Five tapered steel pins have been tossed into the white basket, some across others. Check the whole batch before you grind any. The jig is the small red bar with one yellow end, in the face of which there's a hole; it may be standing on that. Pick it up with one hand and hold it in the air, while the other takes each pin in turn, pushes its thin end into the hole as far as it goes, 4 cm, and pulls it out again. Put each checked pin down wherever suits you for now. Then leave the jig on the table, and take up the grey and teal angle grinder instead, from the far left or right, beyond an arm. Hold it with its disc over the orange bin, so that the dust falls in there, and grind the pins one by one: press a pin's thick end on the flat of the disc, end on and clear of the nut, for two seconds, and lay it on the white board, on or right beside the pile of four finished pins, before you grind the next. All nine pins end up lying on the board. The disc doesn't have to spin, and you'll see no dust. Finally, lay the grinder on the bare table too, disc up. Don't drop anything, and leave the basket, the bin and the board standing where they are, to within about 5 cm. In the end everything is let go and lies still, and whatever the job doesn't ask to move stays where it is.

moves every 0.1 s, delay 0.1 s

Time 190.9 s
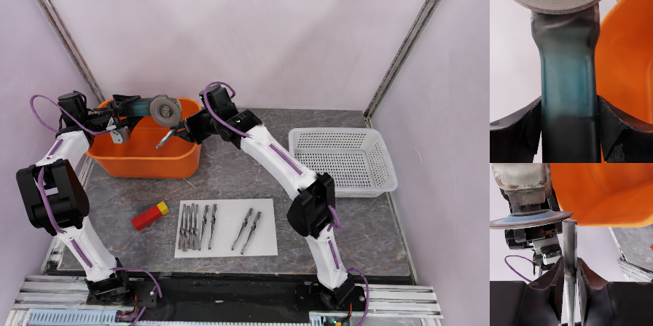C557 R446659380429553546532582453014 L415666410590509544507594466056

R496466505510499509490 L502499498
R497471505508500508490 L501499498
R499477504506500506490 L501499498
R500483502505500504490 L501499498
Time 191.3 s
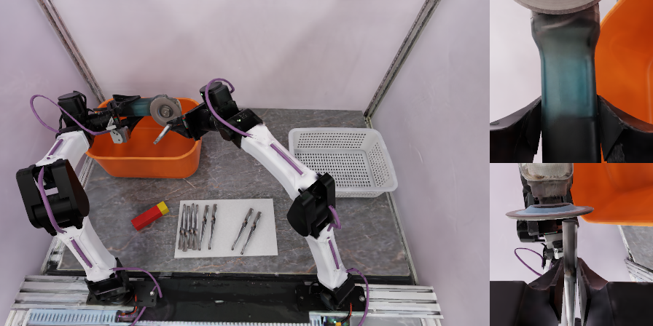C557 R445654381425547547527586458014 L415666410590509544507594466056

R501488500503500502490 L502499498
R501492499 L502499498
R502494498 L502499498
R502496498 L501499498
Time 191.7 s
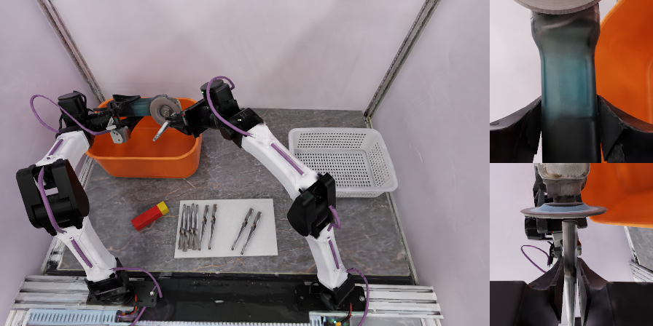C557 R444651382424543549525588460014 L415666410590509544507594466056

R502498498 L502499498
R501500498 L502499498
R501502498 L502499498
R501503499 L502499498
